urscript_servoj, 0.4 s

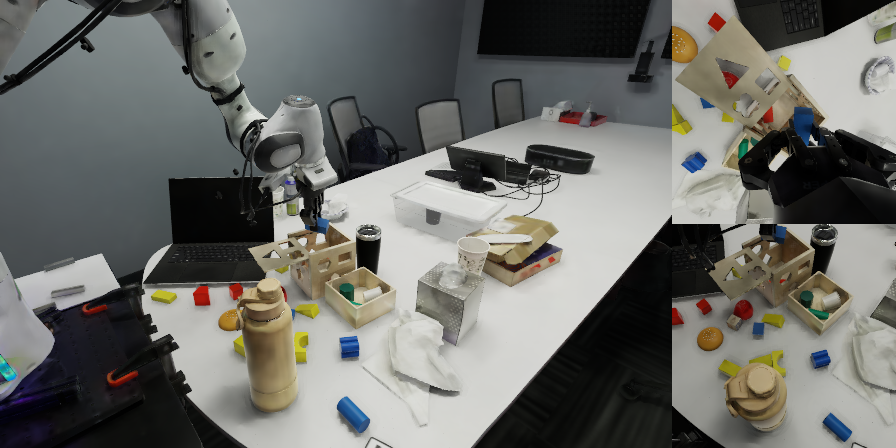R joints -6 39 11 -112 7 165 49, 663 76 186, 23 18 -96, 79 55 29, 32. Camera 124 -655 630, 57 69 -44, 76 -64 -1
servoj([-0.1102, 0.6834, 0.1982, -1.9627, 0.1254, 2.8733, 0.8468])
rq_move(162)

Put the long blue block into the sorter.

servoj([-0.1147, 0.7028, 0.2001, -1.9353, 0.1378, 2.9041, 0.8229])
rq_move(254)
